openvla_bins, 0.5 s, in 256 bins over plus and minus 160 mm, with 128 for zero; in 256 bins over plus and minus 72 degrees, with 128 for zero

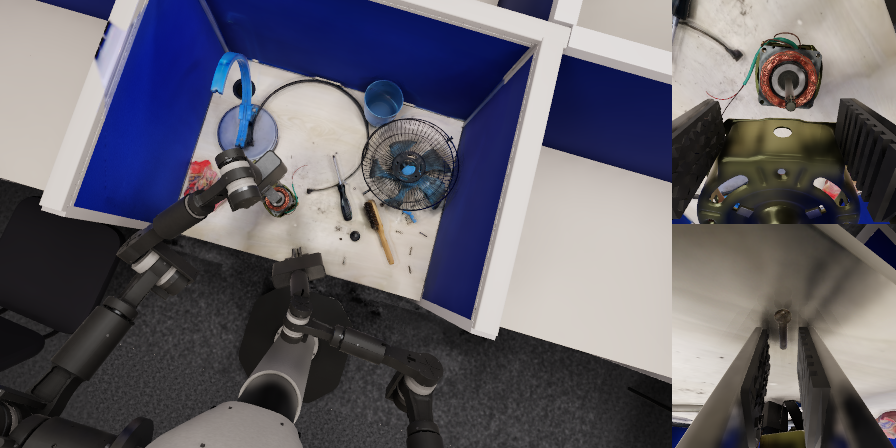R -119 89 1205, -12 -40 91, -97 23 -3, 14. L -174 -89 1021, 9 12 99, -73 69 -2, 55. Camera 1228, 0 -9 -100

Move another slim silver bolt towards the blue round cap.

152 133 107 125 132 141 133 144 153 153 129 128 128 112
